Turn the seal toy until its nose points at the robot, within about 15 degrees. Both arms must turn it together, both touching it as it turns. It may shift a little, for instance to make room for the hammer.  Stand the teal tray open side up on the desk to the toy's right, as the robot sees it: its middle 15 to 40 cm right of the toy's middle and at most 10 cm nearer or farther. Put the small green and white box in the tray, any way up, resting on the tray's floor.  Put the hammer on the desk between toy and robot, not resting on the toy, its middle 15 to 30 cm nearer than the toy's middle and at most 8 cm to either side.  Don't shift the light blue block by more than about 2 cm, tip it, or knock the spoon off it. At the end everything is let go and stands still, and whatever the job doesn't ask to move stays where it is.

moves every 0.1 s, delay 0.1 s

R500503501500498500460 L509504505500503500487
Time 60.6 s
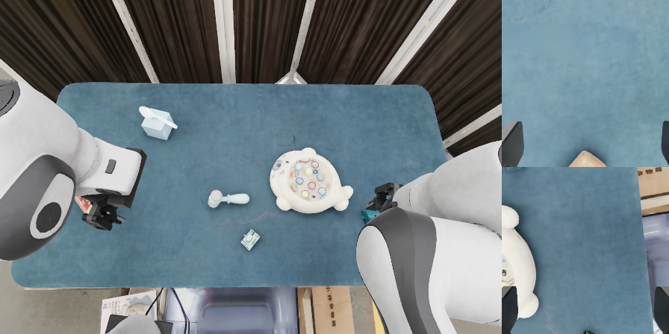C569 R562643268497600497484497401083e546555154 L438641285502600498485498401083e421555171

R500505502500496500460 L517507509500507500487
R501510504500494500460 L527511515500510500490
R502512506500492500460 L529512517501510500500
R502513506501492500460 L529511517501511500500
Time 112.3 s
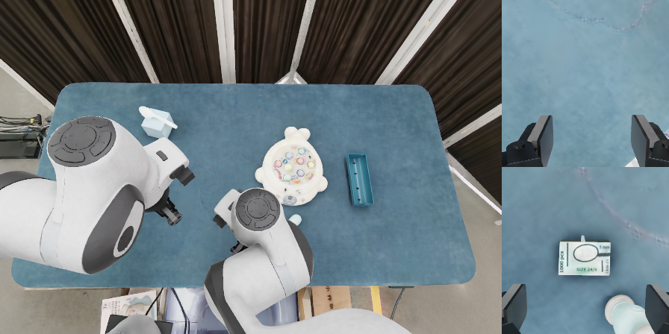C569 R503689271500600499564501577074e543548194 L455654283500600500571500430049e427554172

hold
hold
R501511499
R500522499
R500534499
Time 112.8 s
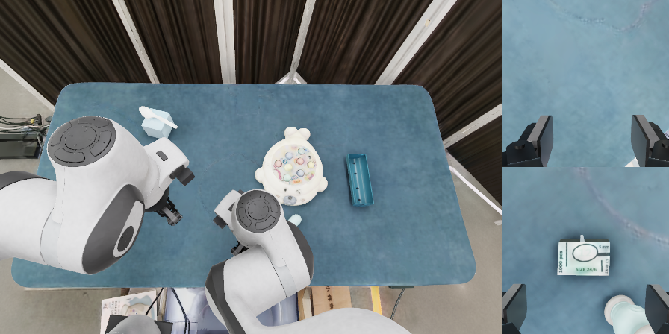C569 R503694270500600500564500577074e542549200 L455654283500600500571500430049e427554172

R499538501
R500535501
R500533501500501500500
R500524502
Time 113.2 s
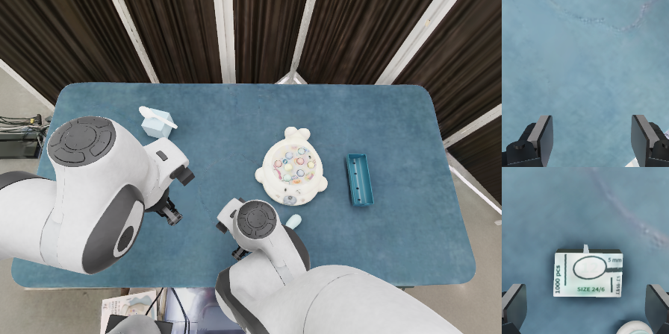C569 R503707269500600499564501577074e539552212 L455654283500600500571500430049e427554172

R499517503
R499507502501500500460
R499502501500500500460
R501501500500500500460
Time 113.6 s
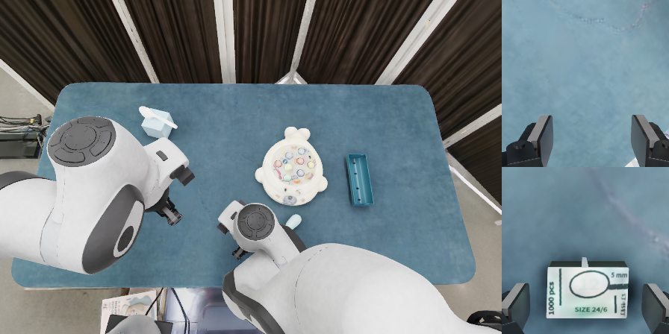C569 R503711270500600500564500577057e538555219 L455654283500600500571500430049e427554172

R501501500500500500469
R500501500500500500478
R500501500500500500482
R500490500500500500482
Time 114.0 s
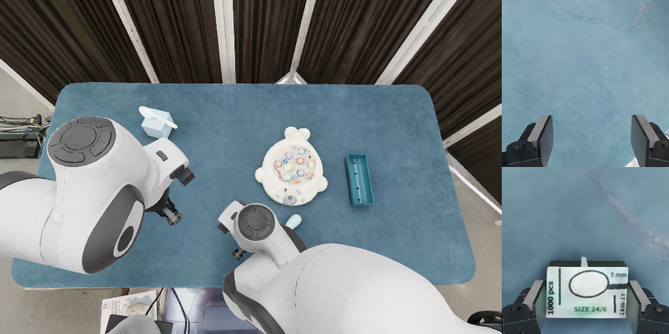C569 R503711270500600500564500577048e538554216 L455654283500600500571500430049e427554172

R500478500500500500482
R501456500
R501443499
R505442501499499500490
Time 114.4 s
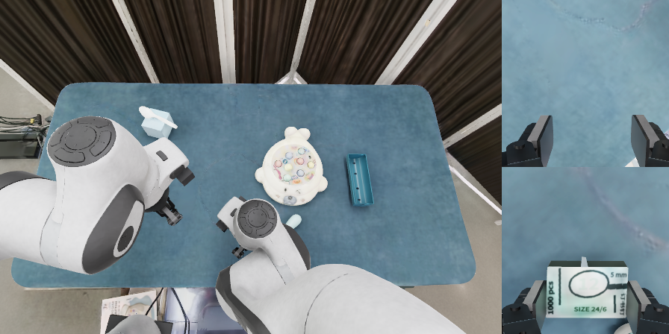C569 R503697271500600501564500577048e541550204 L455654283500600500571500430049e427554172

R510448503499498500490
R521469510499496500490
R527485515499494500490
R532499517499493500490
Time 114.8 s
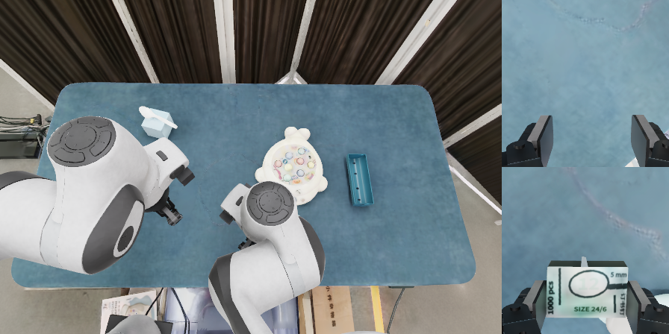C569 R510682274500600500560500580048e545548188 L455654283500600500571500430049e427554172

R532501519500493500490
R530500518500493500490
R529500518500492500490
R530501518500492500490
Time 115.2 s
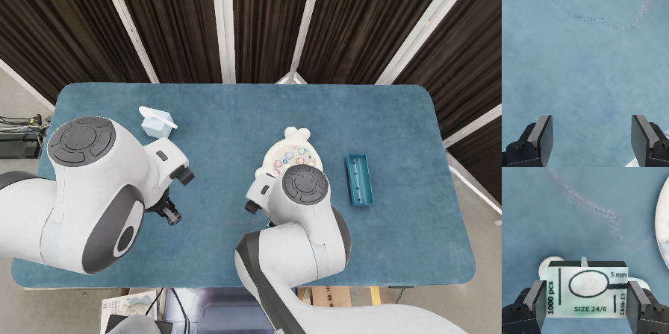C569 R523683281500600499551500586048e547548192 L455654283500600500571500430049e427554172

R531501519500493500490
R531501518500493500490
R531501519500493500490
R531501519501493500490
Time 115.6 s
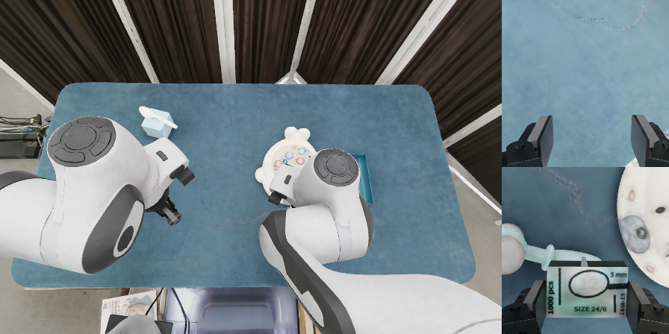C569 R538683289500600500541500591048e549548198 L455654283500600500571500430049e427554172

R531501519500493500490
R530501518500493500490
R530500518500493500490
R531500518500492500490
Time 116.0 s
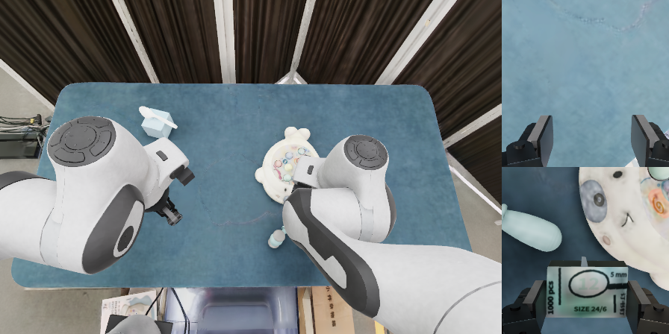C569 R551684296500600500531500595048e551549204 L455654283500600500571500430049e427554172

R531501518500492500490
R531501519500493500490
R530501518500493500490
R530500517499493500490
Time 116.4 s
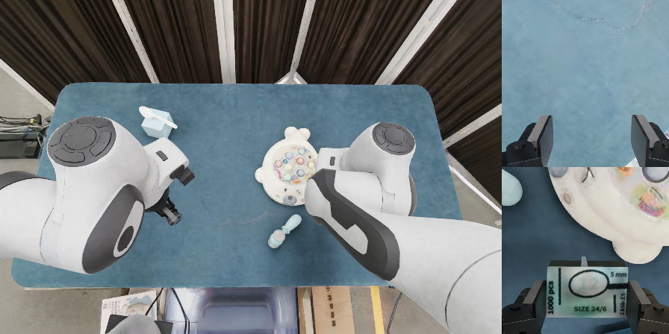C569 R562685302501600500522500598048e553551209 L455654283500600500571500430049e427554172

R530500518499493501490
R530500519500493501490
R530501519500493501490
R530501517500493500490
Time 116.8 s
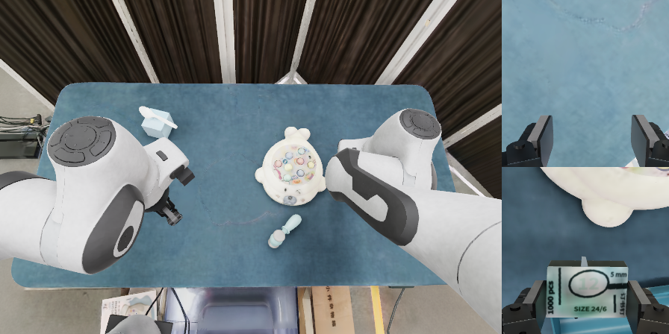C569 R575685309500600500512500599048e555553216 L455654283500600500571500430049e427554172

R528501518500493501490
R517500512500496501490
R513503509499497501490
R511505508500496500490
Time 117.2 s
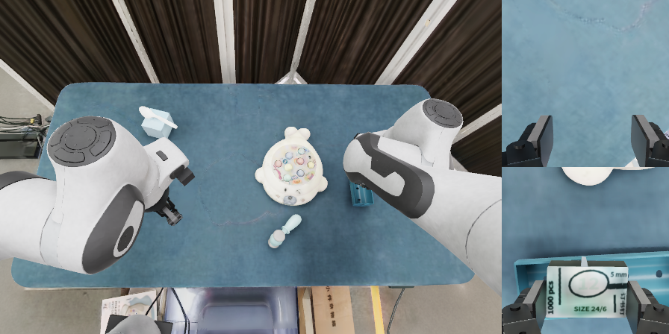C569 R584686314500600500505500600048e558556222 L455654283500600500571500430049e427554172

R515506510500497500490
R513505508500498500490
R505505505
R500506503
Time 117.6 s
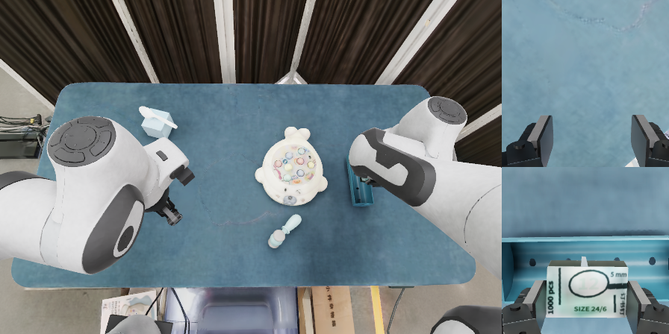C569 R589690316501600499502501600048e559558226 L455654283500600500571500430049e427554172

R500507502
R501506503
R501505503501499501490e509503502
R501506503e510503502
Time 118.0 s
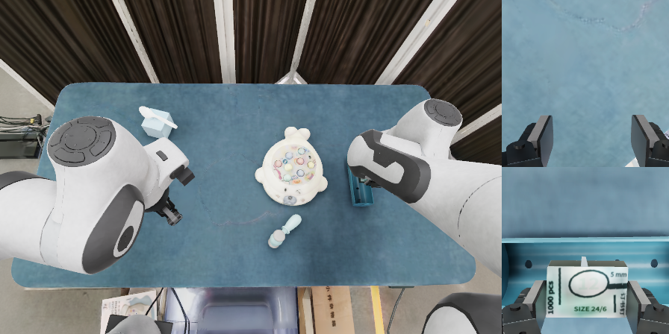C569 R589692317500600499501501600048e560559228 L455654283500600500571500430049e427554172

R503505502
R501502501
R498499502
R499498501
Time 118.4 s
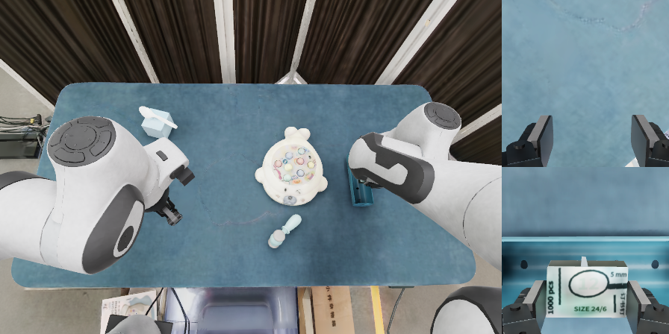C569 R590694317500600500501500600048e562559228 L455654283500600500571500430049e427554172

R500498501
R500498501
R500498501
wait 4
R500509500
R500518501
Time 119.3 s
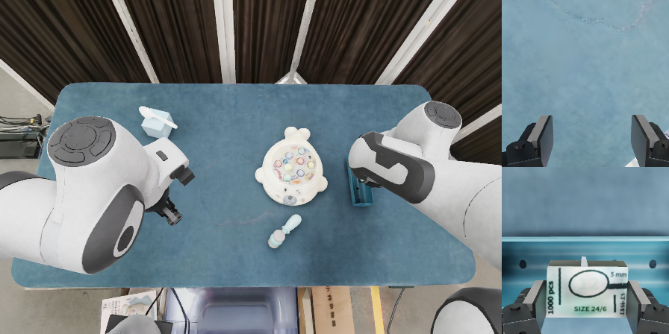C569 R590694317500600500501500600048e563560230 L455654283500600500571500430049e427554172

R501529502
R501532503
R501524502
R500516502e511508507
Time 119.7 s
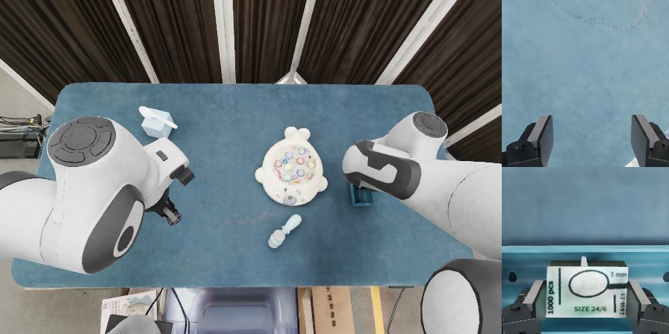C569 R590706317500600499501501600048e565564234 L455654283500600500571500430049e427554172

R500510501e512505503
R502510501
R501508501
R498504502
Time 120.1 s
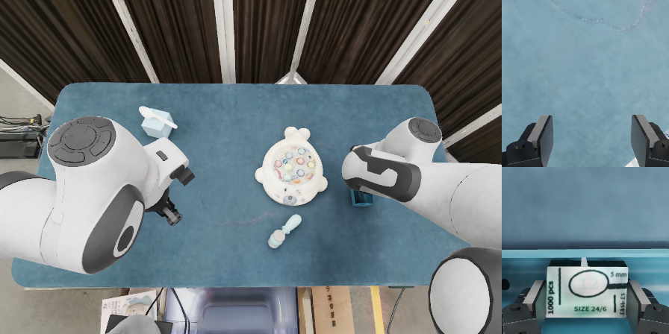C569 R590709317500600500501500600048e568566236 L455654283500600500571500430049e427554172

R499501501500500500521
R500501501500500500521
R501501501500500500521
R501501500500500500513e508501499
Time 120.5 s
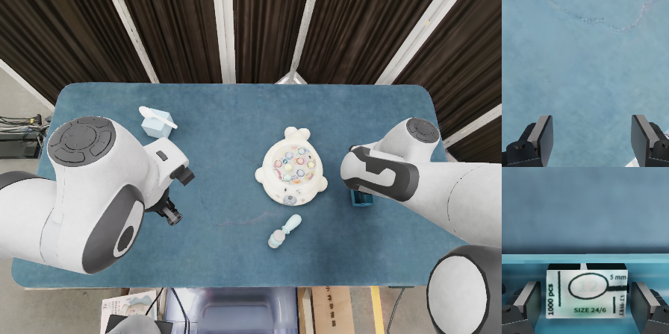C569 R590709317499600500501500600067e568566236 L455654283500600500571500430049e427554172

R500492500500500500505e507496493
R501482500
R500464500
R497455499
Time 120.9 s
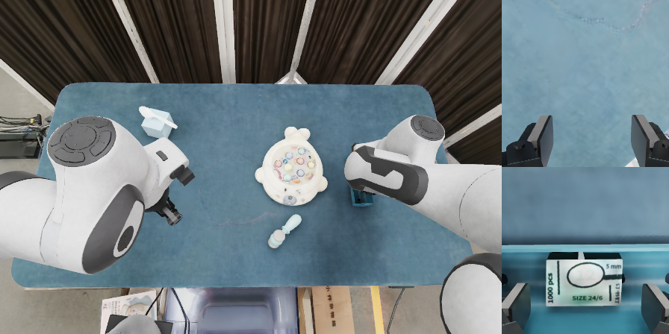C569 R591702318500600500501500600070e568563232 L455654283500600500571500430049e427554172

R501450495
R506451492
R512453488
R514455485
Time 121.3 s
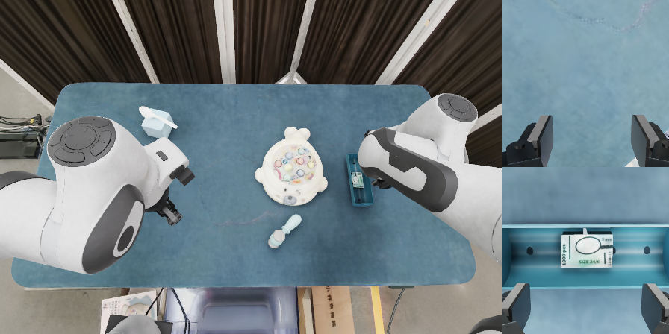C569 R593682316500600500501500600070e564556220 L455654283500600500571500430049e427554172

R517459482
R519462481
R515471485
R510479489
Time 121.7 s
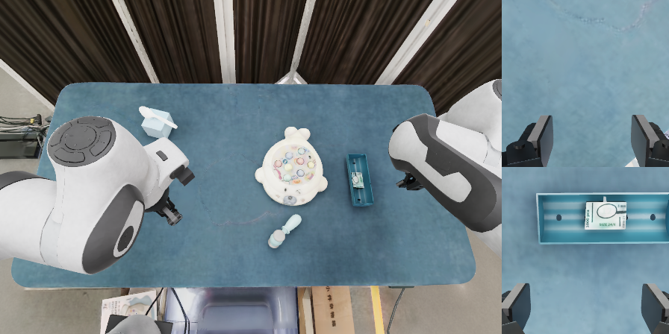C569 R601665308500600500501500600070e560551210 L455654283500600500571500430049e427554172

R503492496
hold
hold
hold
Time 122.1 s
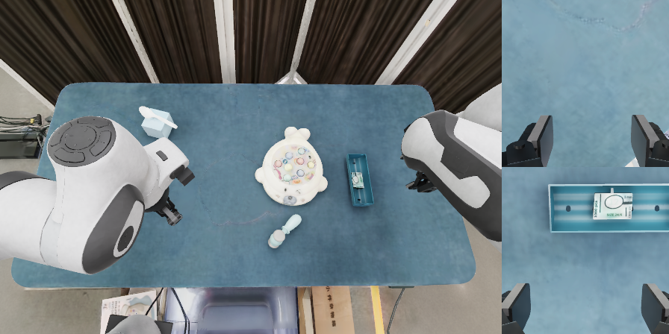C569 R602664308500600500501500600070e559550208 L455654283500600500571500430049e427554172

hold
hold
hold
hold
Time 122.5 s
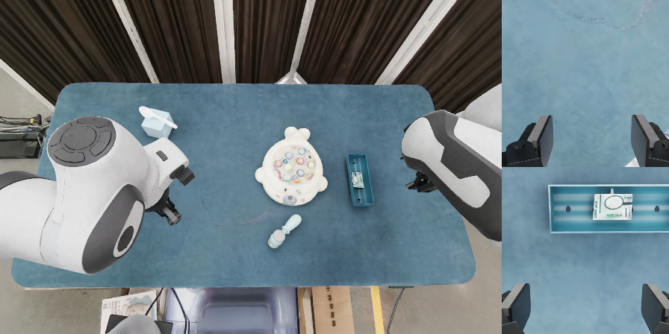C569 R602664308500600500501500600070e560551208 L455654283500600500571500430049e427554172

hold
hold
hold
hold
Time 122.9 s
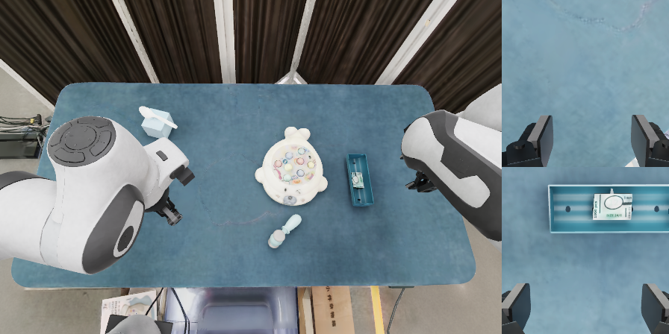C569 R602664308500600500501500600070e560551208 L455654283500600500571500430049e427554172

hold
hold
hold
hold
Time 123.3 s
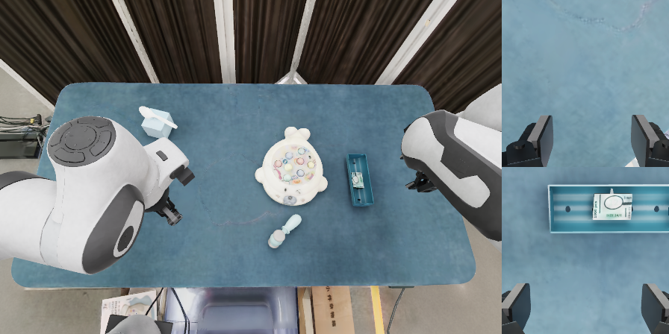C569 R602664308500600500501500600070e560551208 L455654283500600500571500430049e427554172

done
